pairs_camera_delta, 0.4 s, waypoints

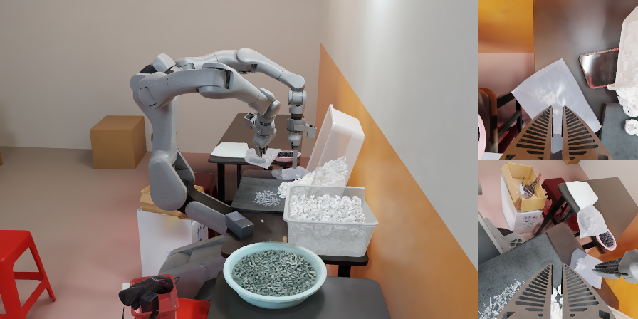R 99 -28 1961, -1 53 85, 64 -64 42, 17. L 271 29 2182, 0 94 34, -11 34 -93, 17. Camera 819, 0 -94 -34

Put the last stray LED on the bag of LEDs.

R: position x=+0 y=+0 z=+0 grip=+1 | L: position x=+2 y=-24 z=-7 rotation rx=+0.0 ry=-0.3 rz=-0.4 grip=+1
